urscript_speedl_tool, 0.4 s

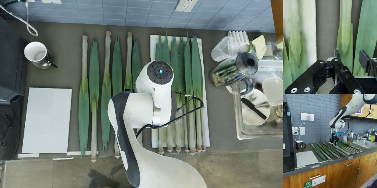R 104 806 136, -2 100 -2, -100 -3 -2, 39. Camera 998, 14 97 18, 99 -14 0

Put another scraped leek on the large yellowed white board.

speedl(in_tool([0.000, 0.000, 0.001, -0.01, 0.01, -0.01]), a=5)
rq_move(140)
